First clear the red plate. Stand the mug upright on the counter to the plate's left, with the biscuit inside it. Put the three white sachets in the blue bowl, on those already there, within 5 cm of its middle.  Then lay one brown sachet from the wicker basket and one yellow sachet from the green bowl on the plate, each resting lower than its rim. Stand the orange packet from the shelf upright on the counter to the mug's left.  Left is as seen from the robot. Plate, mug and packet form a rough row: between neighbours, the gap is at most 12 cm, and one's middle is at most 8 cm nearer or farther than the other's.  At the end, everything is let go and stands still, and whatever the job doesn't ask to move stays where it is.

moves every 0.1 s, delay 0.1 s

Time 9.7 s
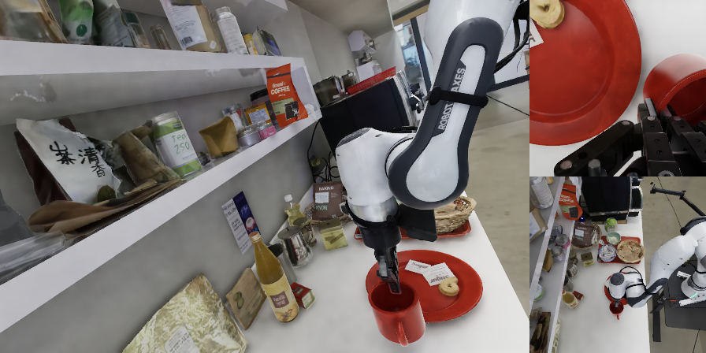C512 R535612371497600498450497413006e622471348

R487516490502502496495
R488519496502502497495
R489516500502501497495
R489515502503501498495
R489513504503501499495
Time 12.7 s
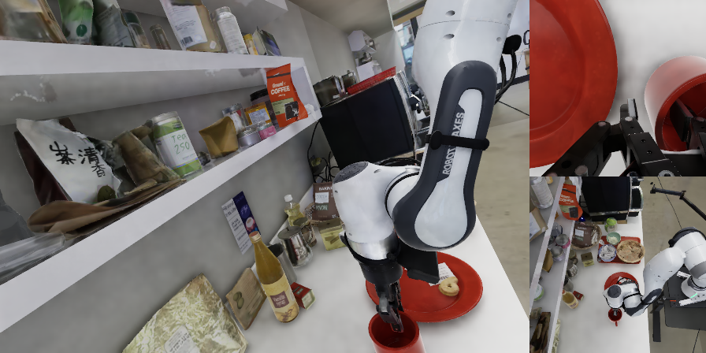C512 R530625366500600500449500414042e612479347

R501496500500500500516
R501497500500500500506
R502497499
R502497499
R502497499
R502497499
R502498500
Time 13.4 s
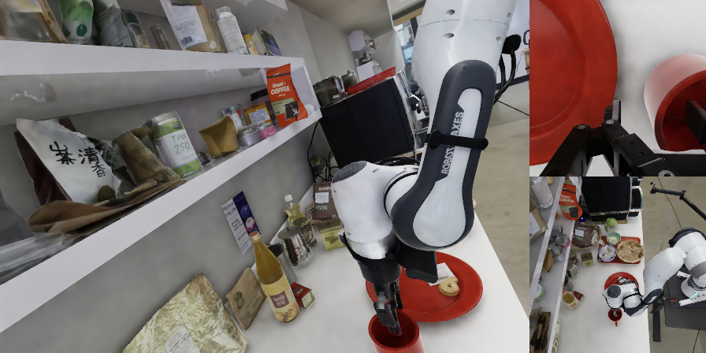C512 R530624366500600500449500414063e612479347

R502498500
R502499500
R502486499
R502472499
R507467502499495500500
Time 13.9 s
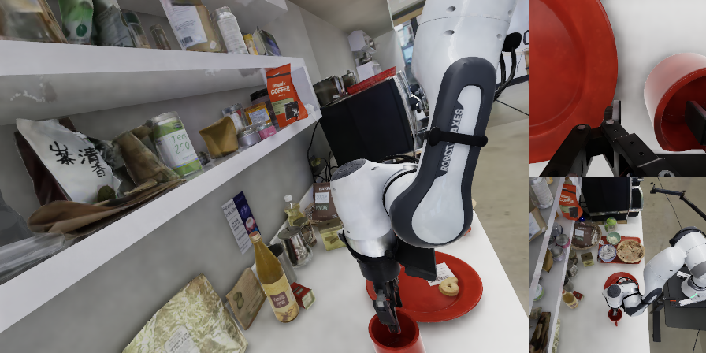C512 R530622366501600500449500414063e613478346

R512467505499490500500
R519478509498483500500
R525490513498477500500
R527499515497474500500
R528503515497472500500
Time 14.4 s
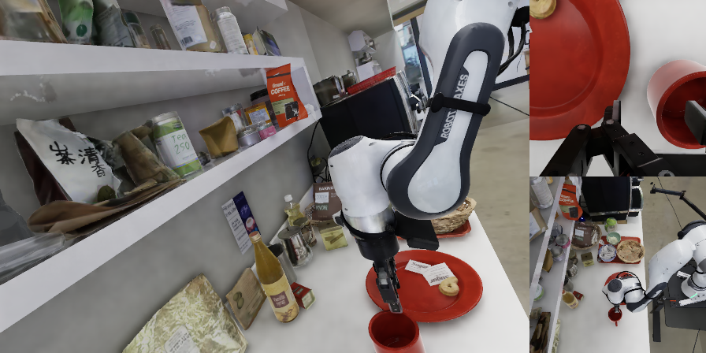C512 R534613368501600499462500408063e620472347

R525503513497471500500
R523502513497471501500
R522502512497471501500
R521502512496471501500
R521503513496471502500
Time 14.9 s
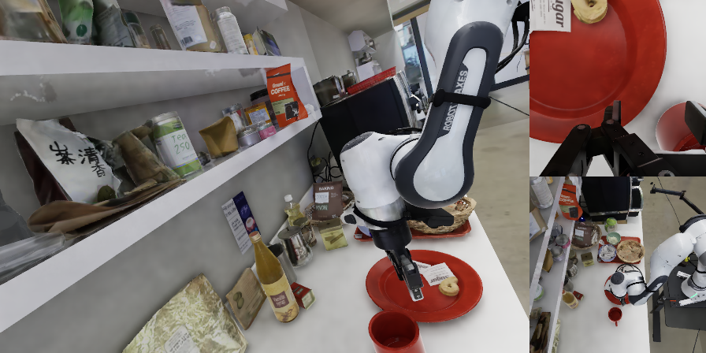C512 R544615373505600496494497400063e624470351

R520504513497470502500
R520505513497471502500
R519506512497471502500
R518507512497471502500
R518508513497471502500
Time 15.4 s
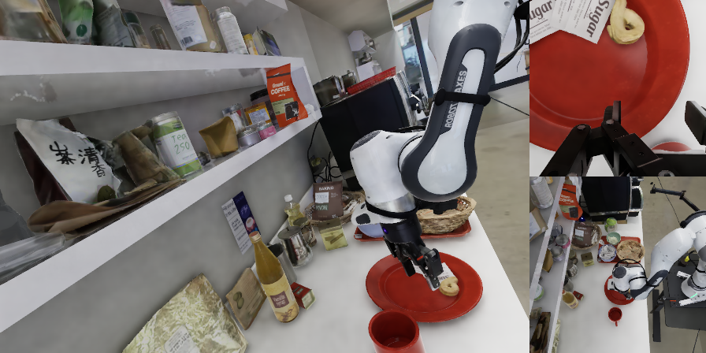C512 R554617378508599494528492404063e627469354

R517509513497471502500
R517510513497471503500
R516512513497471503500
R515514514497471503500
R507511510498479504500
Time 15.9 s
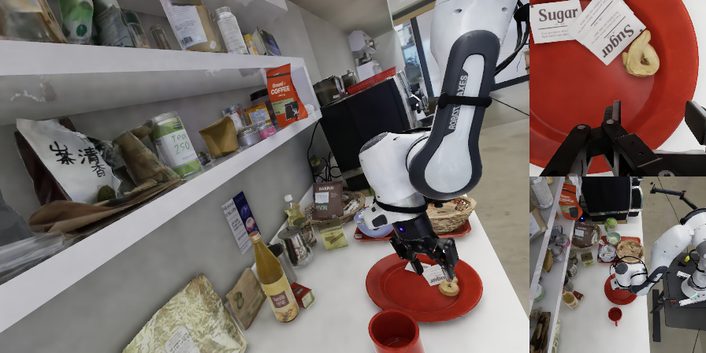C512 R563620382512599493558487420063e628469357

R505512509498480504500
R502512508498481504500
R502513508498481504500
R499512507498486504500
R497512507499488504500
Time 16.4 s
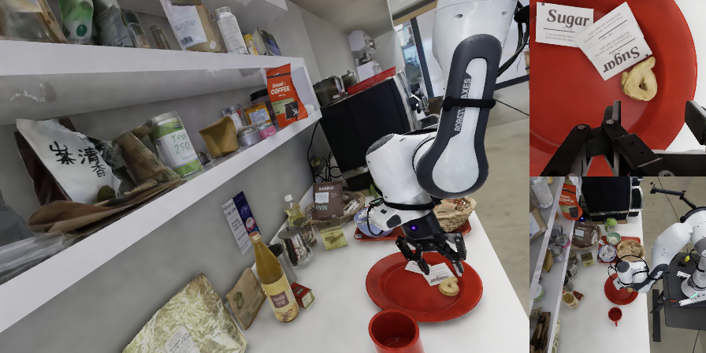C512 R569623385514599493575484435063e629469359

R496512507499489504500
R496512506499488504500
R497513506498488504500
R497513507498488504500
R496512507498490505500
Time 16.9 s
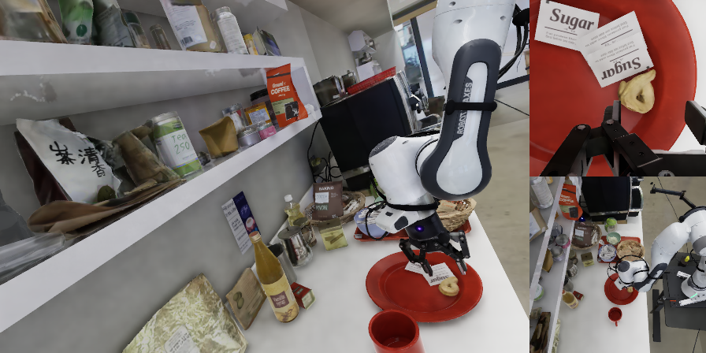C512 R571625386516599493582483445063e629470361

R494510505499493505500
R492508504499495505500
R491507502500496504500
R490506502500497504500
R490506502500497504500
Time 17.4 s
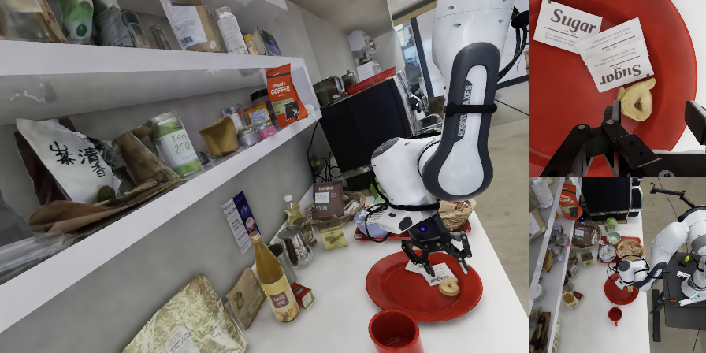C512 R573626387516598493585483450063e629470362

R490506502500498504500
R492506502499498504500
R494505502
R497503502
R498501501
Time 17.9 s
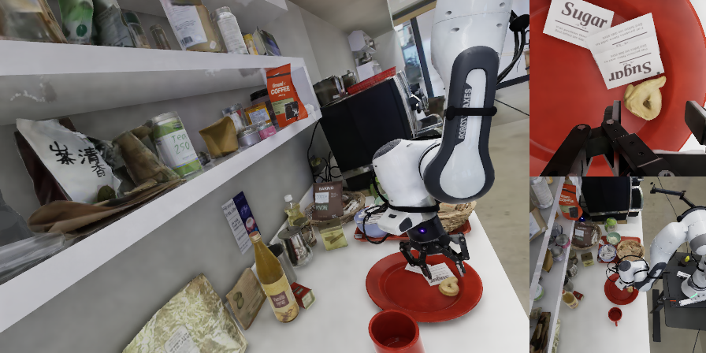C512 R571627387512599493587486452063e628471363

R498499500
R497498500
R498498500
R498499500
hold
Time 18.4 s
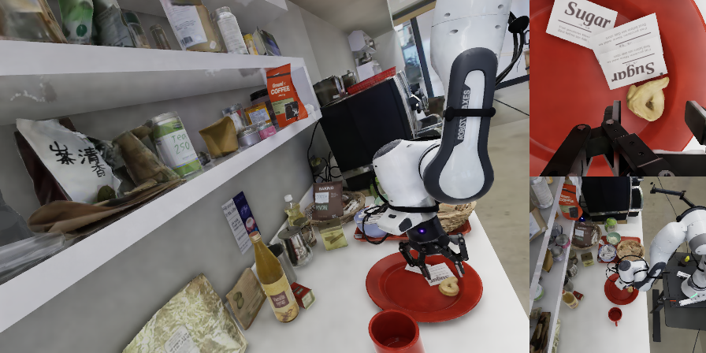C512 R570628388512599493587487453063e628471364

hold
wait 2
R500505496500496499500
R499510494500491499500
R498511494500491499500
R498513496501493499500
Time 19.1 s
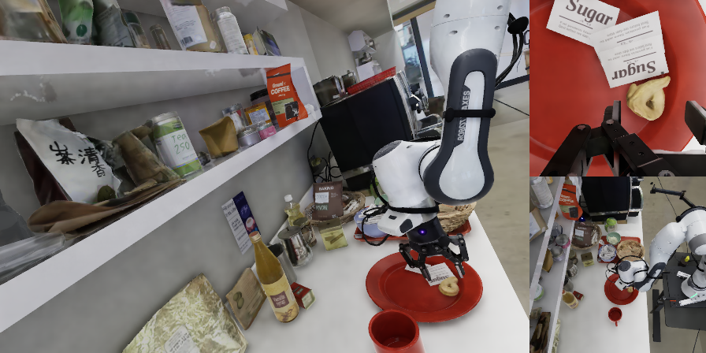C512 R570628387512599493588486456063e627472364

R497514499501496500500
R498514501502497500500
R498511503
R498510503
R498510504
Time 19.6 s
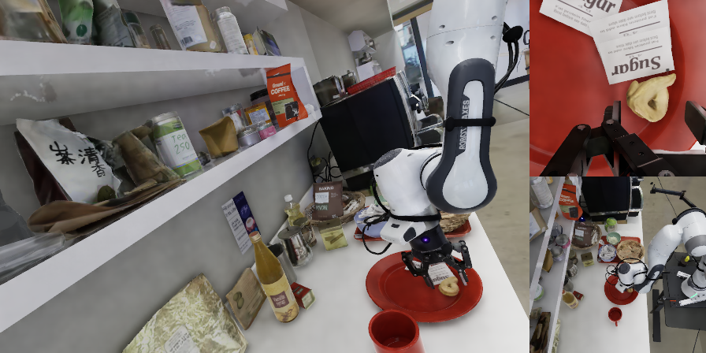C512 R570632385513599492590485459063e625474365

R499511504
R499511504
R499509504
R499506504
R499504504
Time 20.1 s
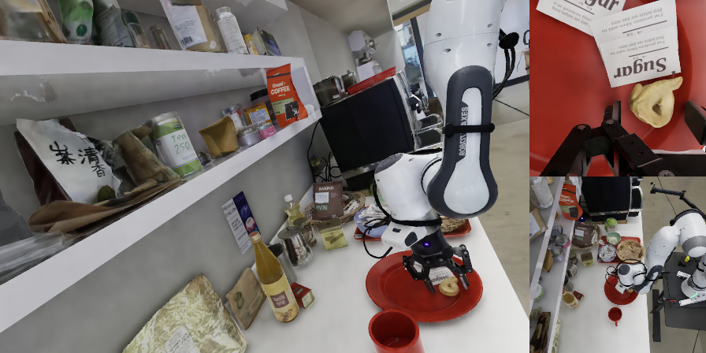C512 R570635385513599492590485459063e623476366

R499502504
R499502504
R500502504
R500502503
R500502502
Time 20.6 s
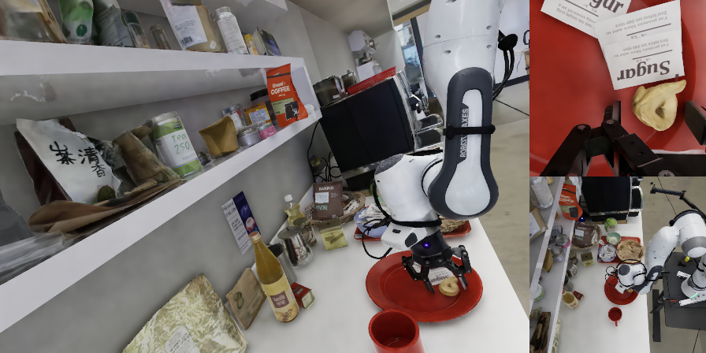C512 R569636386513599494591486460063e622476366

hold
R500501500500501500460
R501501500500501500460
R501501499500500500460
R502501498499500500460
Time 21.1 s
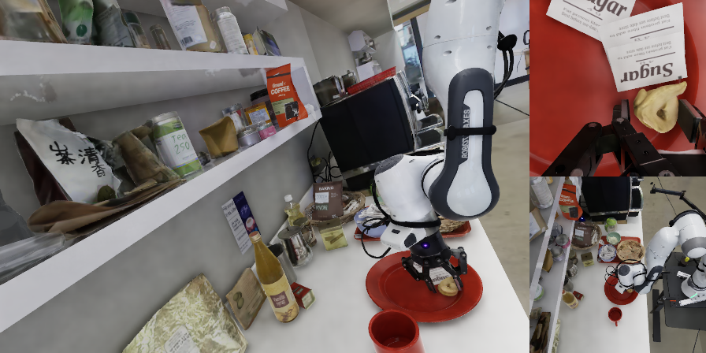C512 R569635387513599495590486460045e622476366

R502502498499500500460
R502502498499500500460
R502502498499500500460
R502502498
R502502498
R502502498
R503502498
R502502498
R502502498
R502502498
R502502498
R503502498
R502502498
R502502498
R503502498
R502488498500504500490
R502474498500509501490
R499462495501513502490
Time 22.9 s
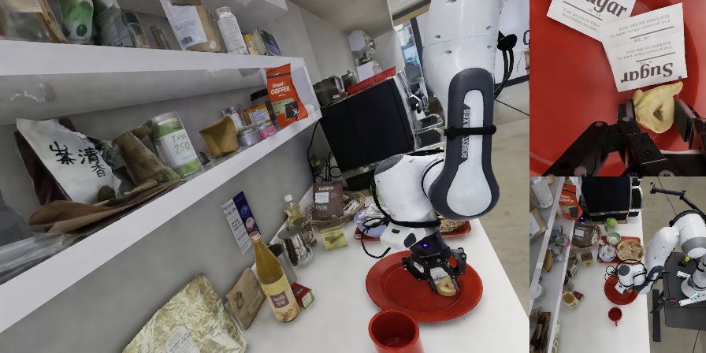C512 R569635387513599495590486458041e623475365

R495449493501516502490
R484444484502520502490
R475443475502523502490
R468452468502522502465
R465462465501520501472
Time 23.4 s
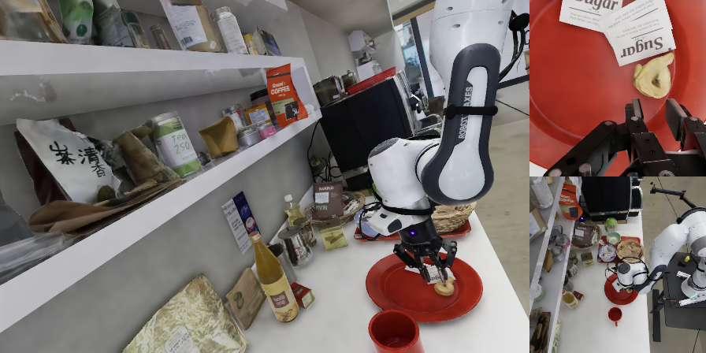C512 R561622383507600496578492437022e627471360

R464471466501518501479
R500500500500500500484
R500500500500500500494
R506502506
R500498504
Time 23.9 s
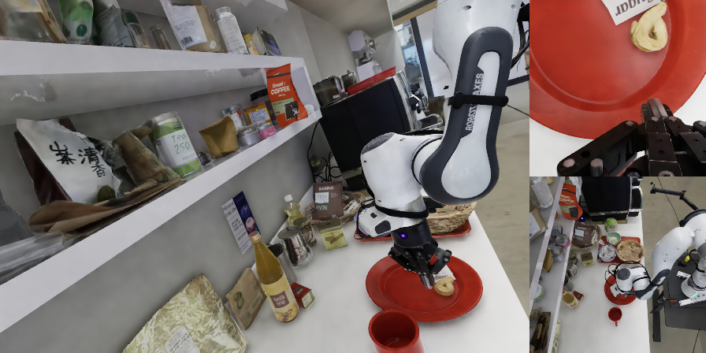C512 R556620377506600497572494431000e627469356

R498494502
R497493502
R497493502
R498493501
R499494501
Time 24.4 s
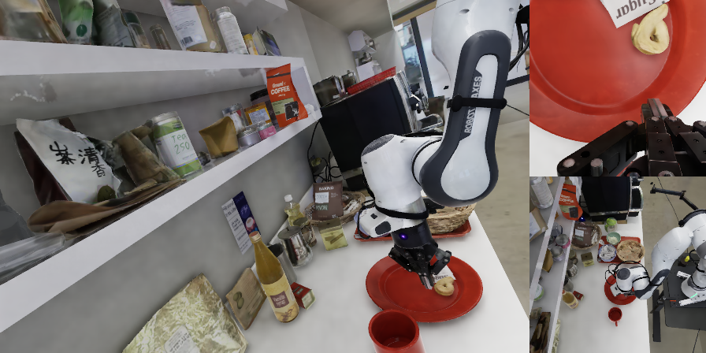C512 R555620378506600497572494430000e627469356

R500495500
R502497500
R503499499
R504500499
R504501499
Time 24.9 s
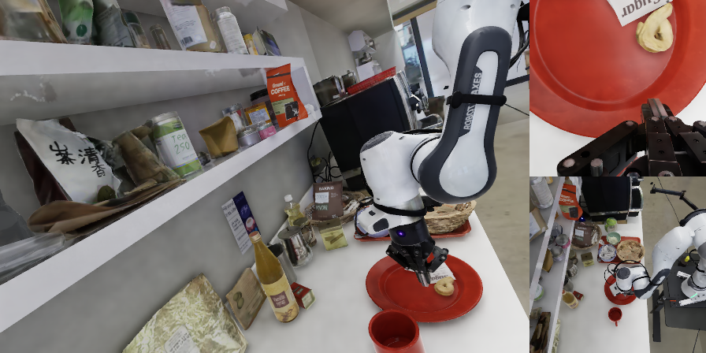C512 R554619378504600498572495431000e628469356

R504501498
R503500498
R502500498
hold
hold
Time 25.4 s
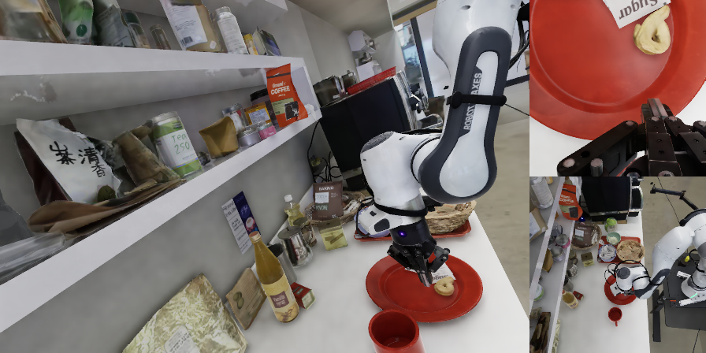C512 R555619378505600497572494431000e628469356

hold
hold
R508505506500493500540
R516510512499487500540
R523515518499482500540
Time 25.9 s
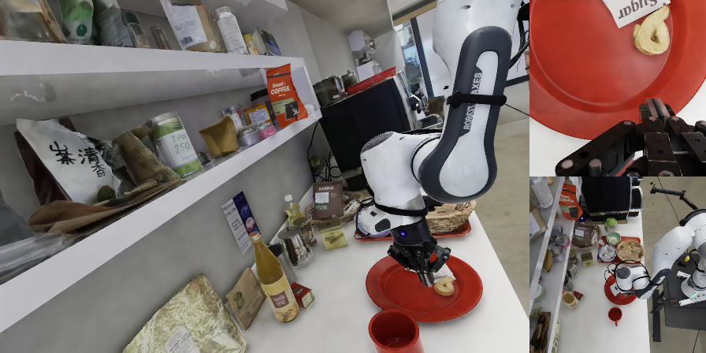C512 R556619378506600497574494433008e628469356

R525518522499479501540
R523521523500478502535
R519523521500478502526
R511521515501483502516
R504524510501489502507
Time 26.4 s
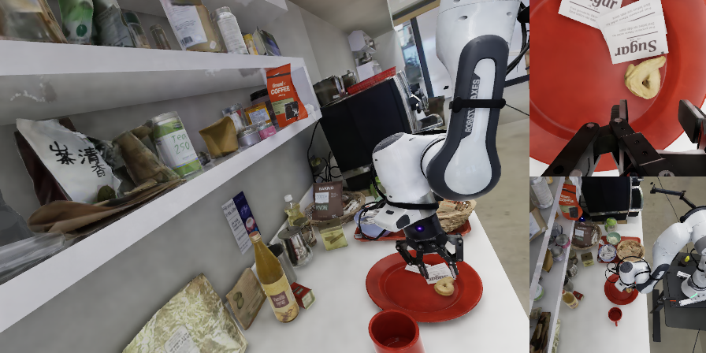C512 R567624385508600496588491453055e629469360

R498525506501493502500
R496525504501496502500
R495521504501497502500
R494520506502498502500
R493518507502498502500
